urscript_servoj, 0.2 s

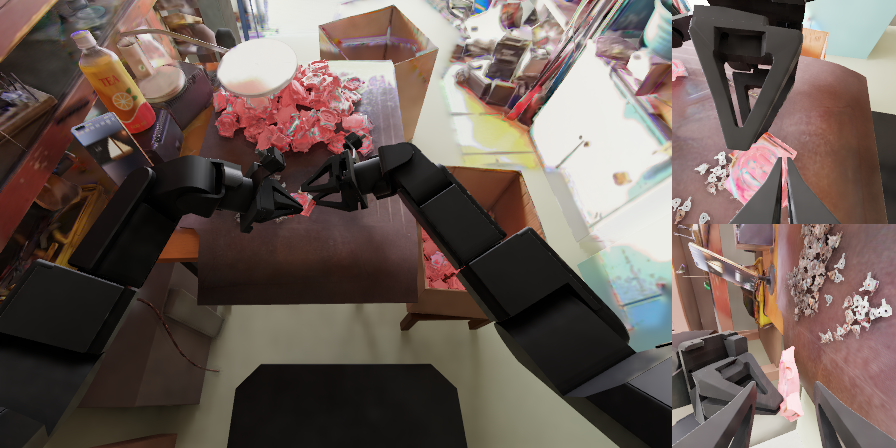R joints -27 7 34 -73 -91 -11 67, 545 69 474, -6 93 -35, 5 -35 -94, 44. L joints 21 -26 -22 84 43 -62 -50, 510 97 477, 14 -79 -60, -98 -19 2, 3. Torso joints 119. Base. Camera 218 25 921, 50 0 -86, 0 -100 0
servoj([-0.4799, 0.1216, 0.5920, -1.2775, -1.5850, -0.1835, 1.1651]) # right
rq_move(144) # right
servoj([0.3613, -0.4605, -0.3798, 1.4704, 0.7565, -1.0797, -0.8651]) # left
rq_move(246) # left
set_torso([0.119])
set_base([0.000, 0.000, 0.0000])

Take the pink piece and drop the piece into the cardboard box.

servoj([-0.4839, 0.1204, 0.5944, -1.2731, -1.5814, -0.1811, 1.1640]) # right
rq_move(141) # right
servoj([0.3769, -0.4599, -0.3845, 1.4681, 0.7565, -1.0800, -0.8633]) # left
rq_move(255) # left
set_base([0.000, 0.000, -0.0001])
